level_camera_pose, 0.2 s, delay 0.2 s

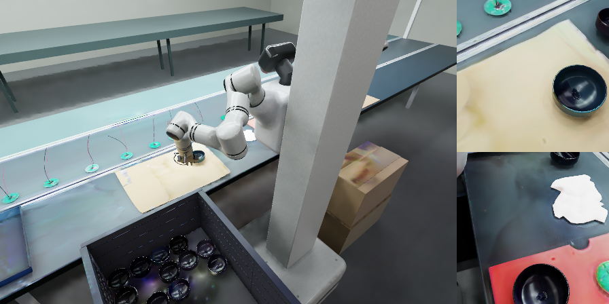R 370 693 1223, -56 80 -19, -33 0 95, 12. L -169 702 849, -3 87 50, 100 0 6, 13. Camera 790, 0 60 80, 100 0 0
R592673556444580481467500595012 L458676462497587550600500506013

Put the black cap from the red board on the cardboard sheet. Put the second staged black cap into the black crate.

R596676556444581483471500596013 L458676467501587550600500498013
